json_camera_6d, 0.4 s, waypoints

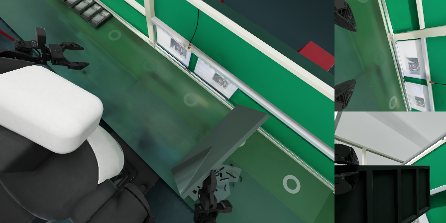R 189 256 670, 7 -97 -23, -20 -24 95, 12. L -417 -289 820, 76 -17 63, 41 88 -25, 92. Camera 968, 0 -27 -96
{"right": {"position": [0.189, 0.256, 0.670], "rotation": [0.977, 0.024, 0.211, -0.199, -0.239, 0.950], "gripper": 0.012}, "left": {"position": [-0.417, -0.289, 0.820], "rotation": [0.510, -0.444, -0.737, 0.405, 0.880, -0.249], "gripper": 0.092}}

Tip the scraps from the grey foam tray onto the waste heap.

{"right": {"position": [0.106, 0.179, 0.666], "rotation": [0.862, -0.497, -0.101, 0.085, -0.055, 0.995], "gripper": 0.000}, "left": {"position": [-0.417, -0.289, 0.820], "rotation": [0.510, -0.444, -0.737, 0.405, 0.880, -0.249], "gripper": 0.092}}
